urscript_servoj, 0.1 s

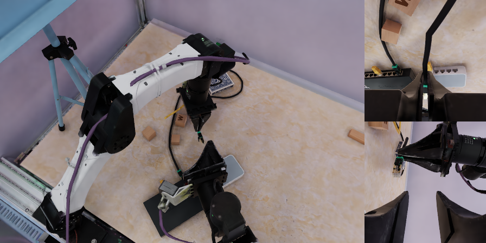R joints 56 108 41 59 8 -90, 321 71 135, 65 74 -14, 9 11 99, 39. L joints -19 135 128 -87 0 -66, 392 141 91, -9 3 -100, 73 -68 -8, 5. Camera 65 -2 762, 41 24 -88, 50 -86 0
servoj([0.9828, 1.8937, 0.7207, 1.0382, 0.1395, -1.5754]) # right
rq_move(142) # right
servoj([-0.3284, 2.3510, 2.2294, -1.5234, -0.0045, -1.1522]) # left
rq_move(241) # left

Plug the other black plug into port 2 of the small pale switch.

servoj([0.9728, 1.9089, 0.7504, 1.0195, 0.1152, -1.5801]) # right
rq_move(138) # right
servoj([-0.3192, 2.2726, 2.2254, -1.5328, -0.0081, -1.1775]) # left
rq_move(255) # left
